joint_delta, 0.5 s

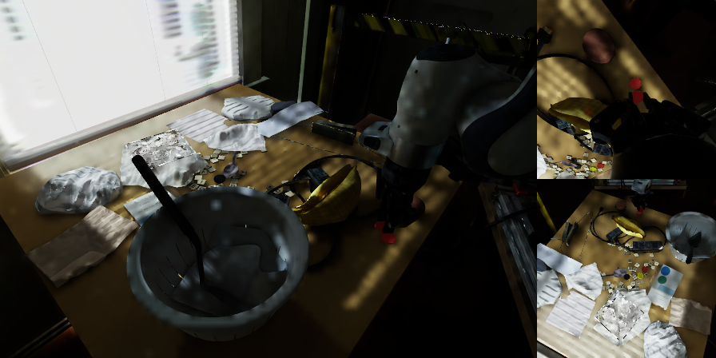R joints 2 6 -5 -164 -3 169 -22, 349 -16 55, -1 0 -100, -37 93 0, 29. Camera 466 484 534, 20 -74 -64, -96 -28 2

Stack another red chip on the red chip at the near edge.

R513486484488489502523471
